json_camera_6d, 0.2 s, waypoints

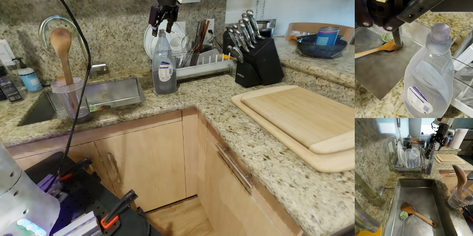R -67 -347 728, -23 69 69, 56 -48 67, 89. Camera 363, -6 -84 -55
{"arm": {"position": [-0.067, -0.347, 0.728], "rotation": [-0.797, -0.539, 0.272, 0.558, -0.484, 0.674], "gripper": 0.089}}

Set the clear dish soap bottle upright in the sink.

{"arm": {"position": [-0.064, -0.346, 0.729], "rotation": [-0.800, -0.531, 0.280, 0.557, -0.482, 0.676], "gripper": 0.089}}
